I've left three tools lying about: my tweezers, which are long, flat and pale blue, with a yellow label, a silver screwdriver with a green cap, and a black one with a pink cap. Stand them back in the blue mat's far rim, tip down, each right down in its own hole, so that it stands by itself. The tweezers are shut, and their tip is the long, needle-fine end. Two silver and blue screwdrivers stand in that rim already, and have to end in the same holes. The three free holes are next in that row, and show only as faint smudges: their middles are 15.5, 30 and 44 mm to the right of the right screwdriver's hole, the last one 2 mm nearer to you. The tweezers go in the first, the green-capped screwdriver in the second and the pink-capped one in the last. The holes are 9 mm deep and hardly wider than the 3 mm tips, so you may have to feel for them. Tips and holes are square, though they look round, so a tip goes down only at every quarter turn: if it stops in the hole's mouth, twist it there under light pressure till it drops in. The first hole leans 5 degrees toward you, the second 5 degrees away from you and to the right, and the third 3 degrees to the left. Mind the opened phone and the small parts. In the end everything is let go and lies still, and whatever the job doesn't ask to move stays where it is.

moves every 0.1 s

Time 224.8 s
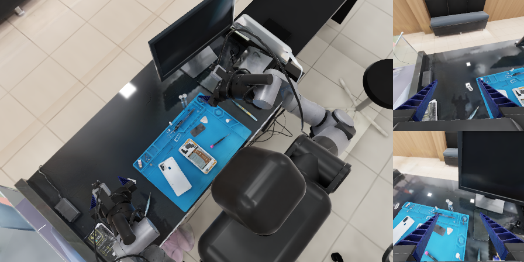C571 R505776389426558534544503590104e612748335 L419774289447556564578502563104e492771209

R501504495492502501467
R501508491483504501467
R502511489476507501460
R502513486472509500460
R503517482467511497468
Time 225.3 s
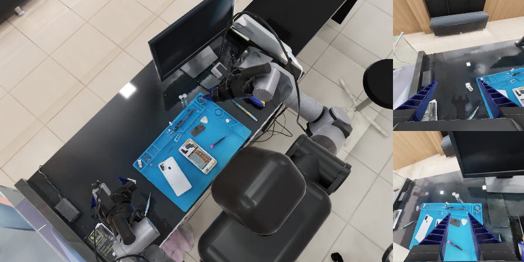C571 R506782382429568517554538575039e608748339 L419774289447556564578502563104e492771209

R503518480464512494486
R503520478466514489500
R503522477468515485500
R503523474471516481500
R504523474474517477500
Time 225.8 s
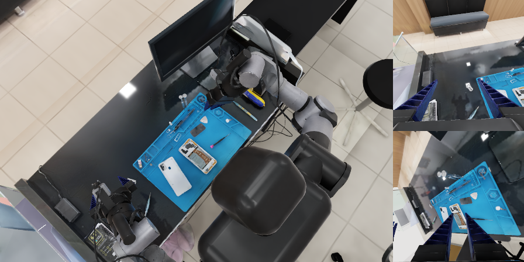C571 R509794369451586488583551525031e595746347 L419774289447556564578502563104e492771209

R504523474481519473500
R504524473487521470500
R503524472495522471500e468492513
R503523473500523470500e466491511
R506523475508524472500
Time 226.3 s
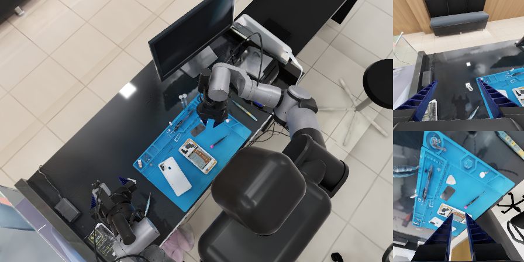C571 R513806355496599488597501475031e577743353 L419774289447556564578502563104e492771209

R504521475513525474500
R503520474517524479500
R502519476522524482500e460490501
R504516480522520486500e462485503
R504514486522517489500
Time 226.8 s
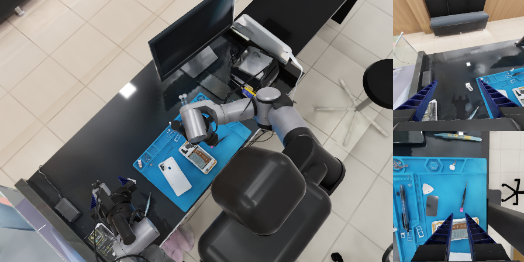C571 R515816343530594516572489431031e557743351 L419774289447556564578502563104e492771209

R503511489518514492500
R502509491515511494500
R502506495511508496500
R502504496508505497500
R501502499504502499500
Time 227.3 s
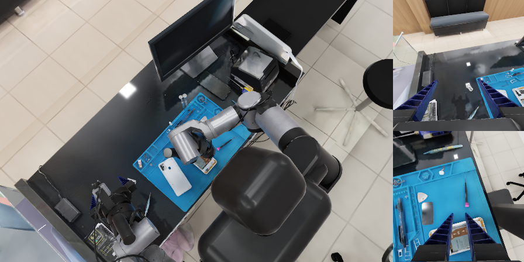C571 R515820340541586530558500419031e546741347 L419774289447556564578502563104e492771209

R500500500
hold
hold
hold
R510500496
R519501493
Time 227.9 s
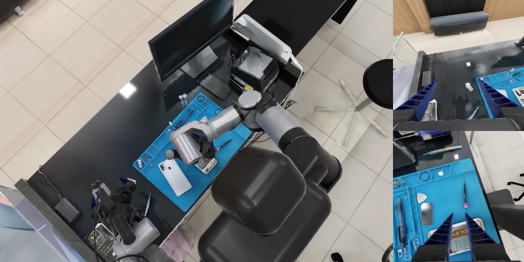C571 R518819339540587530559501419031e546740348 L419774289447556564578502563104e492771209

R518502492
R512501494e501490508
R507501497e497489506
R501500502
hold
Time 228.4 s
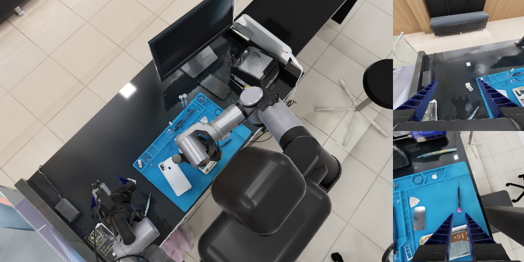C571 R522820337540586530559501419031e548738351 L419774289447556564578502563104e492771209

hold
hold
R502502501
R503504502
R503506502
R503506502e493488505
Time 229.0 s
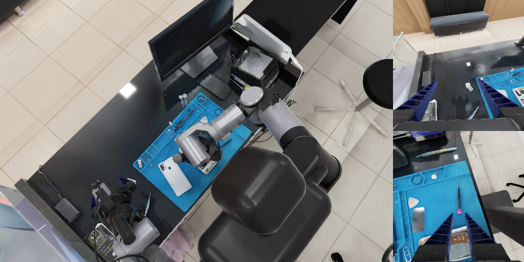C571 R523822337540587529559500419031e548738351 L419774289447556564578502563104e492771209

R504506502e491484506
R502504506
R503505503
R502504502
R503504502e494489503
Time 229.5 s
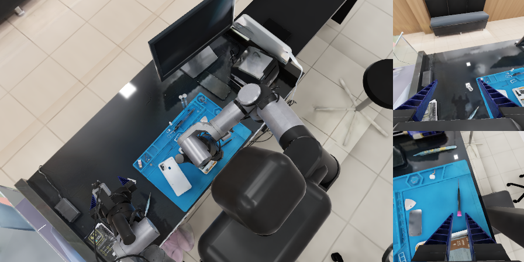C571 R524824338540587530559500419031e547734352 L419774289447556564578502563104e492771209

R503505502e492487503
R502504506
R503503503
R502504502
R503506502
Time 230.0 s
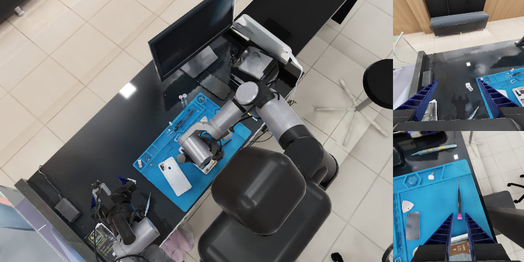C571 R525826339540587530559501419031e545731353 L419774289447556564578502563104e492771209

R503504501e495494501
R502503501e494492501
R501502504
R502503502
R502503501
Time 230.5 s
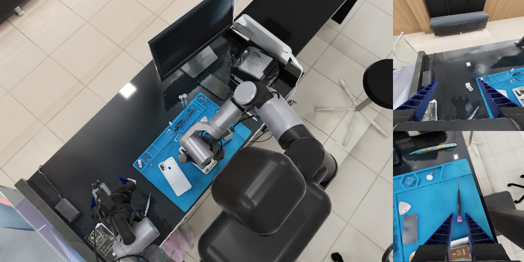C571 R526828340540586530559501419031e544730353 L419774289447556564578502563104e492771209

R501502501500500500469
R501501500500500499469
R501501501500500499483
R500501500500500500495
R500500500500500500495
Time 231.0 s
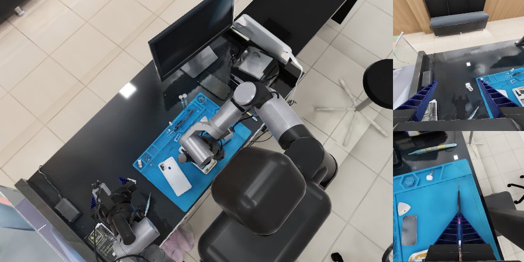C571 R526828340541586530559500419006e544730353 L419774289447556564578502563104e492771209

R501500500500500500495
R501500499
R500500500
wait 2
R500494500
R500488500
R498481501499500502495
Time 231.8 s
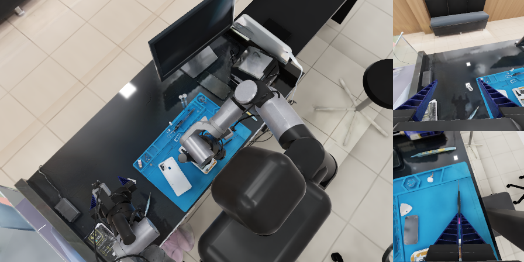C571 R526825340541586530559500419006e547727355 L419774289447556564578502563104e492771209

R496476502498501504495
R489464513489504516495
R482453523481507528495
R481450529480512532495
R482454526481514532495
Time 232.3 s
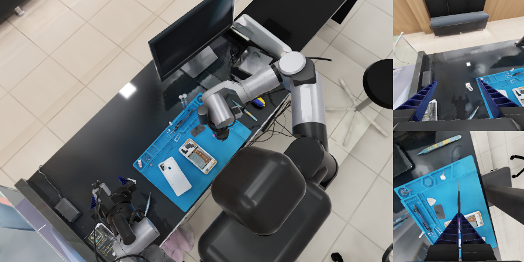C571 R519805349505600501548498412006e575709366 L419774289447556564578502563104e492771209

R482460529484518531495
R482465530485522530495
R484473532488525528495
R485479535491528527495
R485488532495529525495
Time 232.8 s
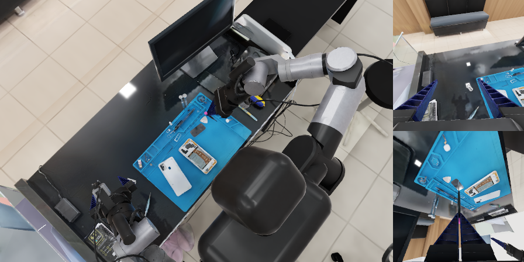C571 R508789365448585490508493401006e603696361 L419774289447556564578502563104e492771209

R486495533498531523495
R487503529496527521495
R495505516496513511495
R501505505499503502495
hold
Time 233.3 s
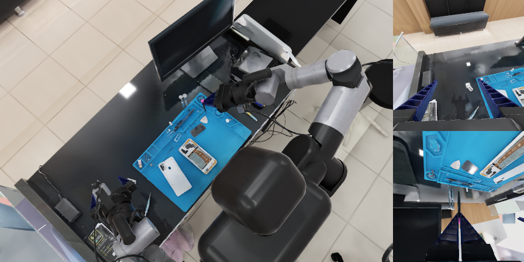C571 R504790374429570505481487403006e606697360 L419774289447556564578502563104e492771209

hold
hold
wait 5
R494498497500502503495
R494501502502506503495
R501506507503507499495e485489506
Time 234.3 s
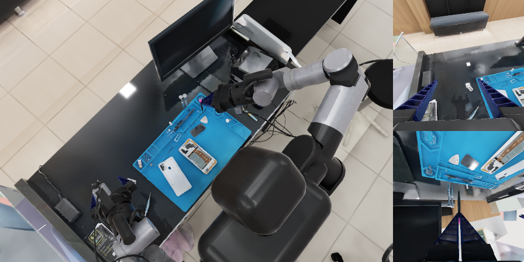C571 R502789375427567509477488403006e603698361 L419774289447556564578502563104e492771209

R501509514506513500495e483495507
R494512520509523504495
R489515519510527506495
R487515518510526506495
R487515520509524506495e469552502
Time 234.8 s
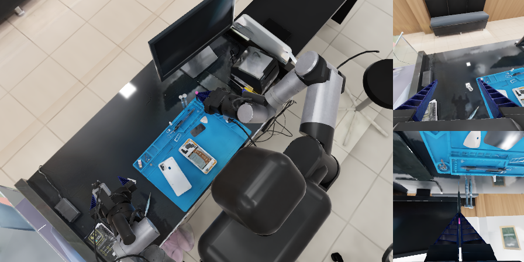C571 R496795387434555551439501421005e588707366 L419774289447556564578502563104e492771209

R488511518505513503495e485535498
R491506517501504501495
R494503513
R497505505
R498505501
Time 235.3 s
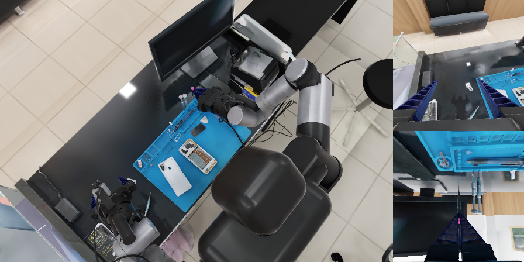C571 R493798393437552558433502426005e584716365 L419774289447556564578502563104e492771209

R500505500
R501504500
R501503500
R500502499
R500502499
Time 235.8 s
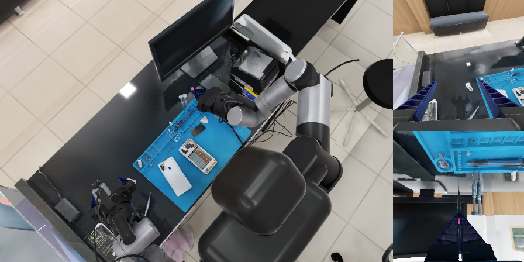C571 R492799393437552558433502425005e584717365 L419774289447556564578502563104e492771209

hold
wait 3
R502502500498501499495
R503503501497501498495
R500501501
R499502500
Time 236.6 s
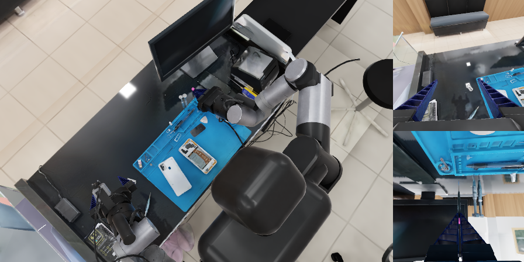C571 R493800394439555557433501426005e584716365 L419774289447556564578502563104e492771209

R500503500
R500504500
R500504499
R500504499
R501504500
